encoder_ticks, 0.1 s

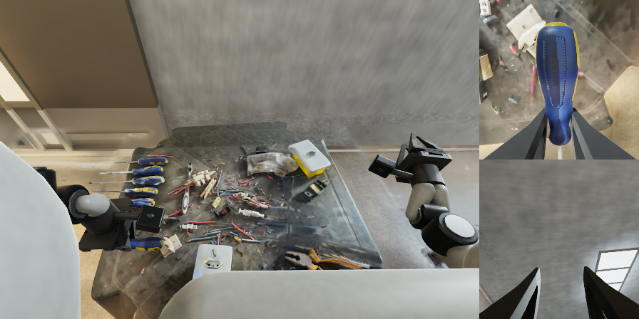R joints 35 46 19 -133 -49 16 8, 498 -367 170, 98 -17 10, -10 0 99, 38. L joints -71 91 -99 -122 0 16 -45, 285 299 84, -2 -12 -99, -100 2 1, 21. Torso joints 520. Base. Camera 63 61 567, 69 0 -72, -1 -100 -1
2450,2577,2268,540,1492,2229,2138,38,1244,3081,921,655,2051,2225,1541,21,520,0,0,2048

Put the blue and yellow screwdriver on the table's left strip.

2450,2577,2268,540,1492,2229,2138,38,1284,3085,941,759,2044,2141,1561,0,520,0,0,2048
